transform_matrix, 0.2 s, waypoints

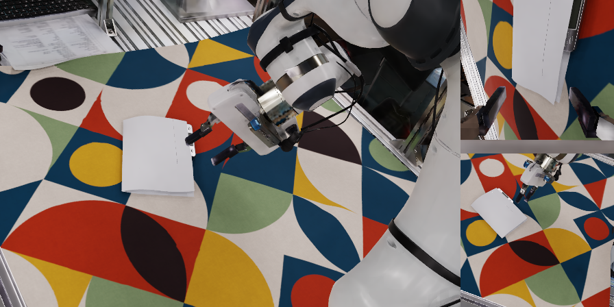R 490 -58 87, 22 63 -74, -24 -70 -67, 81. Camera -42 449 793, 49 -54 -69, -54 -80 24
matrix: 0.947 -0.236 0.217 0.490 -0.320 -0.705 0.633 -0.058 0.003 -0.669 -0.743 0.087; gripper: 0.081

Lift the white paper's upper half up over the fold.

matrix: 0.939 -0.242 0.245 0.491 -0.344 -0.654 0.674 -0.059 -0.003 -0.717 -0.697 0.069
